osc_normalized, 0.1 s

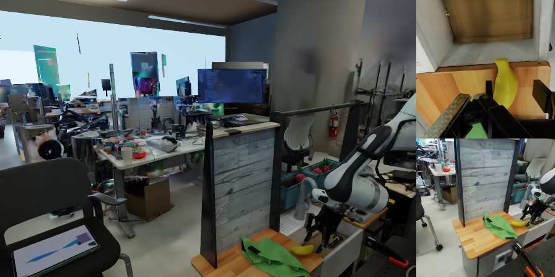R 528 -131 35, 20 31 -93, -98 12 -17, 49. Camera 115 603 636, 81 -53 -25, -54 -84 0

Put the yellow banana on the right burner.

[-0.003, 0.001, 0.003, 0.000, 0.000, 0.000, -0.16]
